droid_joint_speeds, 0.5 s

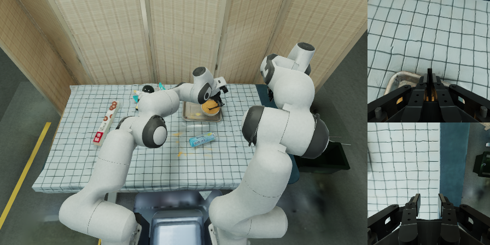R joints -9 21 -18 -99 7 118 -76, 587 -527 240, 0 0 -100, 3 -100 0, 30. L joints -16 65 -30 -61 6 140 2, 674 -272 86, 7 -47 -88, -98 -22 4, 5. Camera -110 -26 1099, 54 -1 -84, -1 -100 1

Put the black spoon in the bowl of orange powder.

[0.00, 0.00, 0.00, 0.00, 0.00, 0.00, 0.00, 0.64, 0.00, 0.01, 0.00, 0.01, 0.00, -0.01, 0.01, 0.99]
